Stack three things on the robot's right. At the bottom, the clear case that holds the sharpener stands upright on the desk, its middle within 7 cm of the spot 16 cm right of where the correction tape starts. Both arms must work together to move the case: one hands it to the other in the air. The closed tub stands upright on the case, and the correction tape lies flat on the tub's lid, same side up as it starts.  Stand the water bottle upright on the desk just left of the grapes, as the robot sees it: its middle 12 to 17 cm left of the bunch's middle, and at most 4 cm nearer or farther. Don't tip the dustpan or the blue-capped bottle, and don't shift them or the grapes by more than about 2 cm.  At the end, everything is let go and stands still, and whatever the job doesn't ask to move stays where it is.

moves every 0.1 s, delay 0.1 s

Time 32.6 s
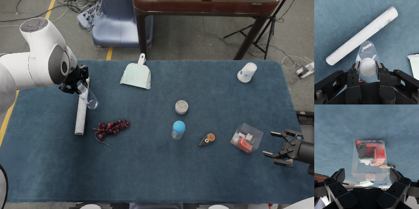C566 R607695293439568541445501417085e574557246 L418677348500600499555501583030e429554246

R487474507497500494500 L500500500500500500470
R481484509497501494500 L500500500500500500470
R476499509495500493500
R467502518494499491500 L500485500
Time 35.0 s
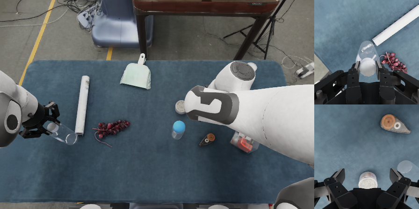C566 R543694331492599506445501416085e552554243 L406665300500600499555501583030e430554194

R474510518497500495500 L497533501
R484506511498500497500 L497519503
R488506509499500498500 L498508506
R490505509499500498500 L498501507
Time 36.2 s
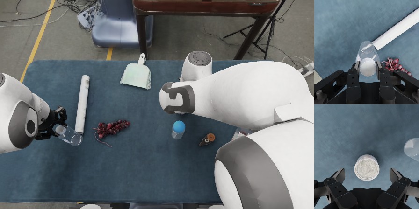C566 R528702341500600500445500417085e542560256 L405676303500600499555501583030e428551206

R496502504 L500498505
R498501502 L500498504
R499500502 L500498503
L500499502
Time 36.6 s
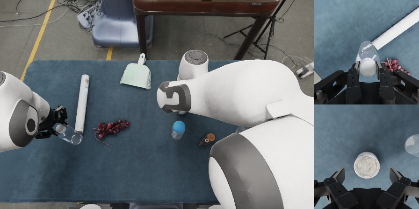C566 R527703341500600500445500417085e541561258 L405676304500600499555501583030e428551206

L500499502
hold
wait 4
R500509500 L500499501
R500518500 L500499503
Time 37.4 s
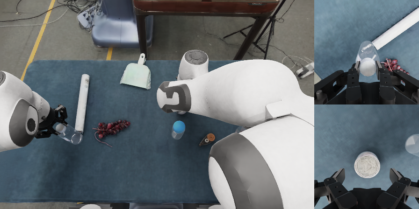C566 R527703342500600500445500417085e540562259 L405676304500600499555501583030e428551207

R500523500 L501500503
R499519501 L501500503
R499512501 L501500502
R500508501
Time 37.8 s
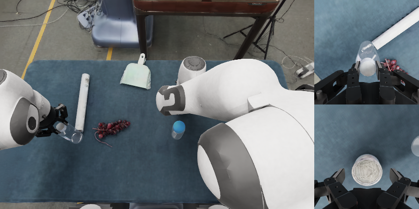C566 R527711341500600500445500417085e538565263 L406676305500600499555501583030e428551207

R500508501
R499507501 L501500501
R499508500
R499508500 L501500502
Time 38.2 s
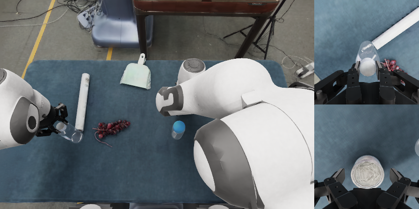C566 R527714342500600500445500417085e537567265 L406676306500600499555501583030e428551208

R500508500
R500506501
R499503501500499500460
R499501500500499500460
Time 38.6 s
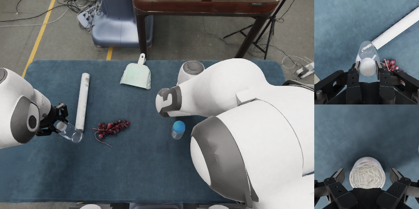C566 R527717342500600500445500417082e537568266 L406676306500600499555501583030e428551208

R499501500500500500460
R500501499500500500460
R500501500500500500460
R500501500500500500460
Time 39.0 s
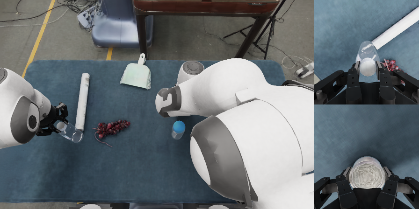C566 R527717342500600500445500416057e537568267 L406676306500600499555501583030e428551208

R500501500500500500460
R500501500500500500460
R500486500 L500500502
R500470500 L500501503
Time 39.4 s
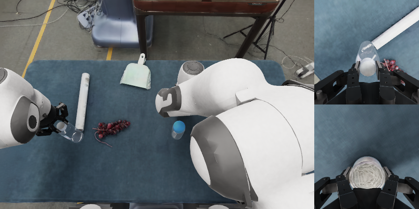C566 R527716342500600501445501416057e537567265 L406676306500600499555501583030e428551208

R500469499 L500501502
R503470496499498499490
R507473495499496499490
R514470491500489499490 L499501499
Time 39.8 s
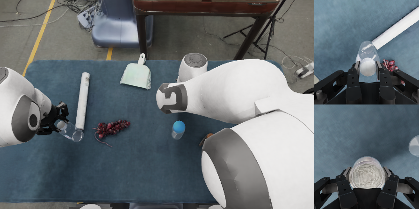C566 R527705342500600500447500415057e540562259 L406676307500600499555501583030e428550209

R521473486500483500490 L499503499
R527487483500482500490 L499503499
R526492485500481500490 L499502499
R523490486500481500490
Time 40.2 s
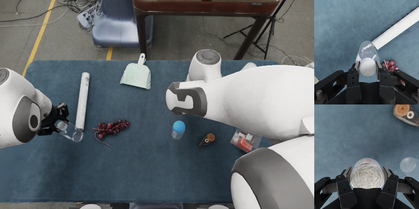C566 R536697337500600500469500405057e546557250 L406677307500600499555501583030e428550210

R523490485500481500490
R524490485500481500490 L499500499500500500540
R525491485500482500490 L499500499500500500540
R524491485500482500490 L500500499500500500540
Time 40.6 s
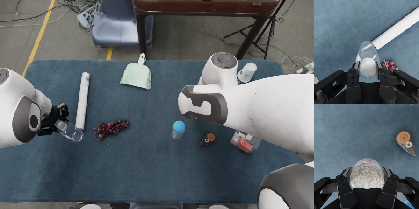C566 R547693330500600501500501400057e552554243 L406676307500600499555501583037e428550209

R524491485500481500490 L500501499500500500533
R524490485500481500490 L500490499500500500524
R524490484499481500490 L500478499500500500516
R525491484499481500490 L498466498500500500511
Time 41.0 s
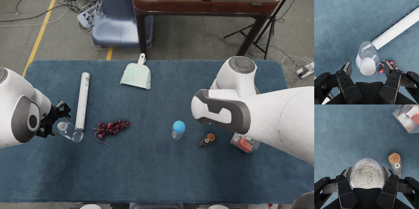C566 R556690324500600501528501404057e557552236 L406673307500600500555500583070e428551206

R526491484500482500490 L495464496
R517494489500489500490 L496479497
R517494487500490500490 L492480494499500500512
R522495486500487500490 L487478492499500500512
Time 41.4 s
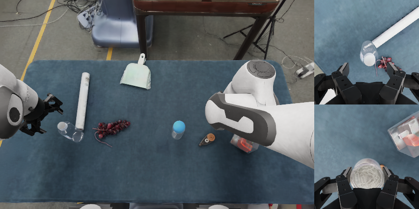C566 R564688320500600500548500412057e561551229 L404662306500600500555500584076e430553198

R521495488500491500490 L488478493500500500509
R522495486500493500490 L495491496
R521496486499491500490 L502505500
R531497480500493500490 L501503502
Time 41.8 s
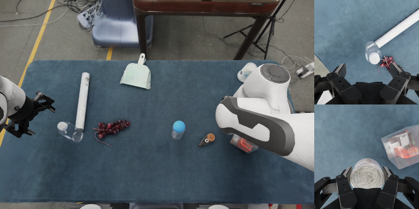C566 R573687314500600500559500419057e564550224 L401657304501600500555500583085e431554194

R533497480500496500490
R529500481
R526501483
R518500488
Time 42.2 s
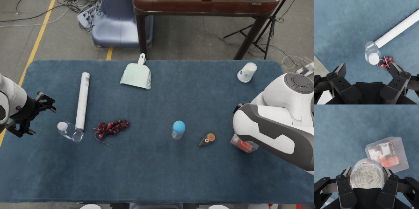C566 R585686307500600500562500421057e567550218 L401656304500600500555500583085e430554195

R513502490
R512505492
R516506491
R512504493
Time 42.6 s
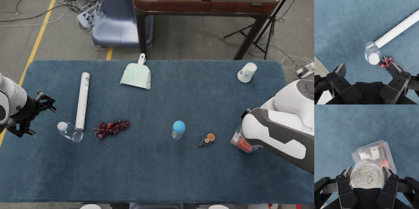C566 R591688303500600500562500421057e568551217 L401656304500600500555500584085e430554195

R504505497
R501507499
R500509500
R499507500
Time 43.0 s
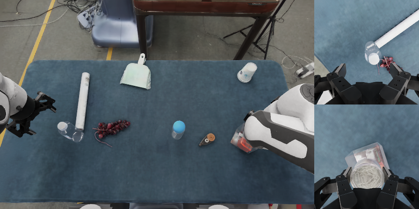C566 R593691302501600500562500422057e568551219 L401656304500600500555500584085e430554195

R499506500
R499506500
R499506500
R499505499
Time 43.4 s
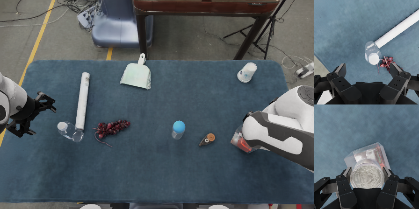C566 R593692302500600500562500422057e568551221 L401657304500600500555500584085e430554195

R499505499
R499505499
R499504499
R499504499
R499504499
R499504499
R499504499
R499504499500500500528 L501505509500506500500
R499504499500500500528 L502509518500511500500
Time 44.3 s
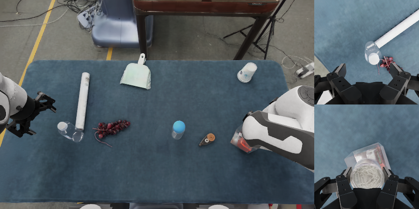C566 R593692302500600500562500422057e568551222 L401657305500600500558500582085e430553198

R499504499500500500528 L503514528500515500495
R499502499500500500521 L502515530500517499495
R500498500500500501513 L502515531500517499494
L502515531500517499500
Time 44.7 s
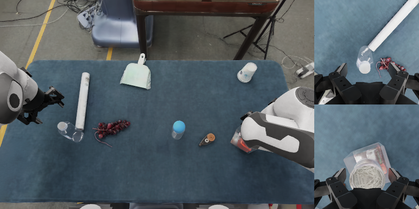C566 R593693302500600501562500422084e568551221 L402663316500600499576501565079e427551211

R499485499 L503515530501517499495
R499470500 L503515528501516499500
R500472499 L500511518500510499500
R489482498 L501513518500510499500
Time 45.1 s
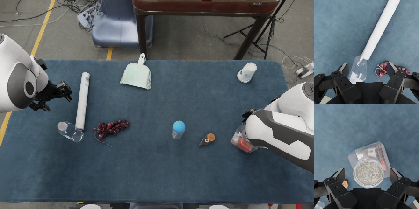C566 R593684302499600501562501422084e568551214 L404669327499600499588501548074e426550225

R475491500 L502516522501514499500
R464491502 L502525525501514499495
R467495500 L501528524500513500495
R468504499 L500528519500512500494
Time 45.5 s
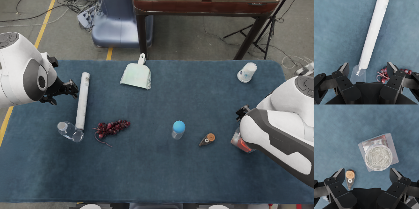C566 R581681303500600500562500422084e567551208 L405678336499600499596501529069e426552238

R465506501 L501528517500511499500
R468511502 L501531514501510499500
R471517501 L500532513501509499500
R476525501500501499491 L500532510501508500495
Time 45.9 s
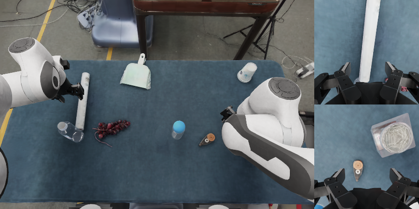C566 R568686303500600500562500422084e566551212 L405691342500600499599501514067e427556252

R479528502500500500491 L500531510500507500495
R484531502500500500488 L500531509501505500500
R488530502501500500494 L500529507501504499500
R493520501 L498518503
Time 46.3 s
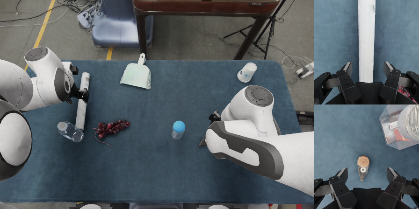C566 R561698304500600500562500422070e562550225 L406704345499600499600501505062e428561262

R493515500500501500495 L498513502
R494513501500501500495 L499510502
R493516501 L500514501
R494514501 L499513501
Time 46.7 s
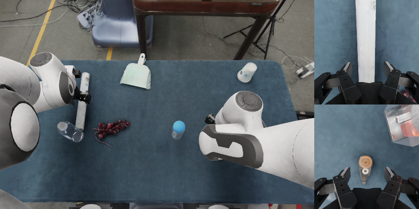C566 R558704304501600501562500421065e559551233 L406710345500600499600501505062e427564267

R497507500 L499505501
R499502501 L499504501
L499505501
L499508501
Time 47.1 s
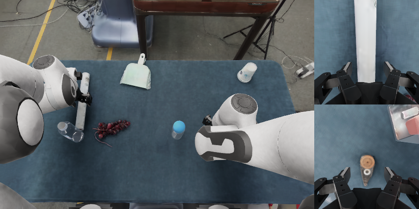C566 R557705304500600501562500421065e557552237 L406712345500600500600500505062e427566269

L499508501
L499507500
L499505500
L498502501
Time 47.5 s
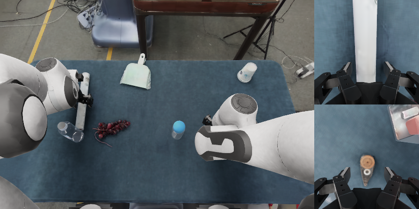C566 R557705304500600501562500421065e557552237 L406716345500600499600500505062e427568271

hold
hold
hold
hold
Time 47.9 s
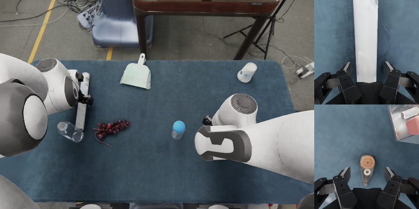C566 R557705304500600501562500421065e557552237 L405716345500600500600500505062e427568271

hold
hold
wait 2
R501509500 L499500500
R501517501 L498500500
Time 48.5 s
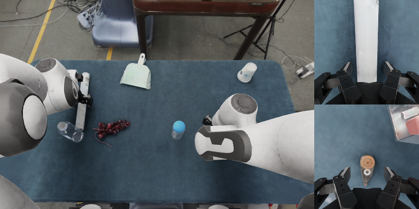C566 R557706304500600501562500421065e557552238 L405716345500600500600500505062e427568271

R500514501
R498511502 L499500500500500500460
R499508500 L500500500500500500460
R501511499 L500500500500500500460
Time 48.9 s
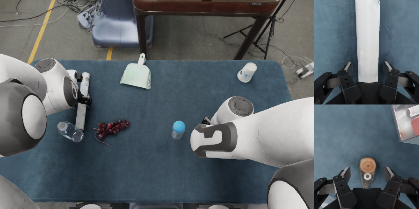C566 R557712304500600501562500421065e553554246 L405716345500600500600500505050e427568271

R500510501 L500500500500500500460
R499507502 L500500500500500500460
R500507500 L500500500500500500464
R500507500 L500500500500500500464
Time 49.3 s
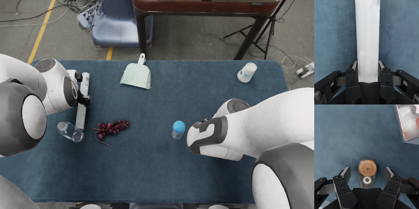C566 R558716304500600500562500421065e551556250 L405716345500600500600500505036e427568271

R499505500 L500500500500500500464
R499502501500500501460
R500500501500500501460
R501499501500500500460 L501500500
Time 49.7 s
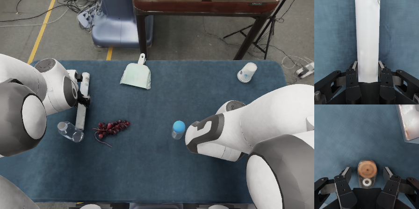C566 R557717304500600501562500421057e551557253 L405716345500600500600500505036e427568271

R500499500500500500460 L502500500
R499500499499500500460 L502500499
R500500499500500500464 L502500499
R500500499500500500466
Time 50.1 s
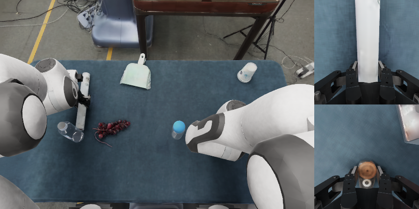C566 R557717304500600500562500421034e551557252 L405716345500600500600500505036e427568271

R500500499500500500466
R500500500500500500466
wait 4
R500485500
R500470500 L501500499
R499472499
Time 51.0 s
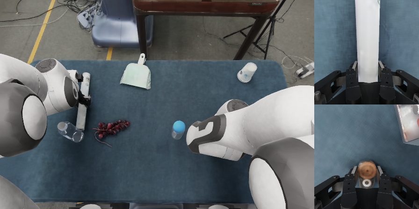C566 R557712304500600501562501422034e553555247 L406716345500600500600500505036e427568271

R504475498
R510475501 L500500499
R510463502
R511461500
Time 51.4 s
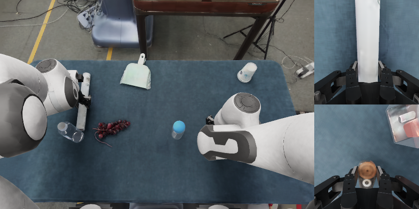C566 R560700304500600501562501421034e560551231 L406716345500600500600500505036e427568271

R512466499
R511467500
R515467501
R519468501
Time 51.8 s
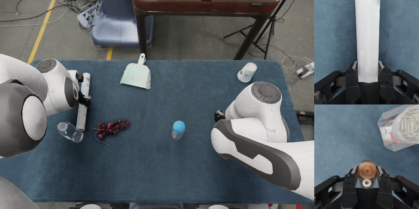C566 R565686304500600501562501421034e567551213 L406716345500600500600500505036e427568271

R518476501
R522484501
R527491501
R534496501
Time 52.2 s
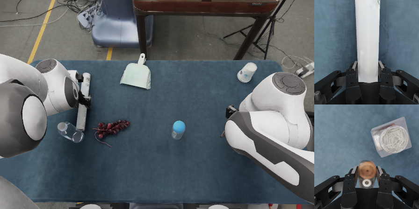C566 R575679304500600501562500421034e568552205 L406716345500600500600500505036e427568271

R533499502
R532501502
R531501503
R519500503
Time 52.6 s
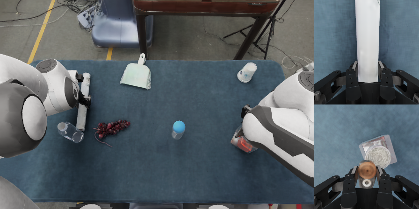C566 R588678304500600500562500421034e569552206 L406716345500600500600500505036e427568271

R515503502
R514506502
R518506503
R514504503
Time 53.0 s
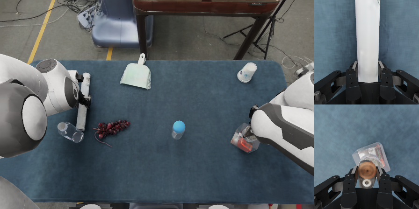C566 R595680304500600500562500421034e569551209 L406716345500600500600500505036e427568271

R505505503
R501507502
R499508502
R499507502
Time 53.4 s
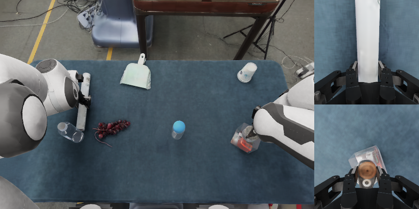C566 R596682304500600500562500421034e569551213 L406716345500600500600500505036e427568271

R500507502
R500507502
R499506502
R499503502
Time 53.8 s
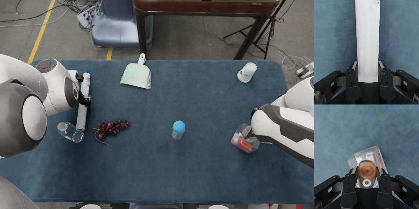C566 R596685304500600500562500421034e569551215 L406716345500600500600500505036e427568271

R500501502
R500500502
R500500502
R500500502
R500500502
hold
